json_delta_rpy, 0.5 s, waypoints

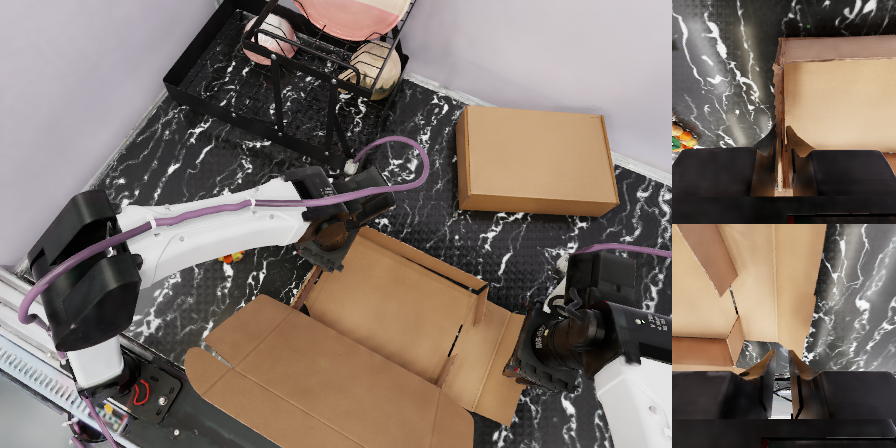R 281 -237 97, 5 2 -100, 1 -100 -2, 15. L 313 93 39, 16 1 -99, -4 -100 -1, 8. Camera 146 -20 750, 31 17 -94, 45 -89 -1

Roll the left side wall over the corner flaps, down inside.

{"right": {"position": {"x": 21.2, "y": -8.5, "z": 13.6}, "rotation": {"roll": -1.4, "pitch": -5.2, "yaw": -1.7}}, "left": {"position": {"x": -1.0, "y": -1.8, "z": 1.1}, "rotation": {"roll": -0.4, "pitch": 0.1, "yaw": -0.3}, "grip": 0.00}}
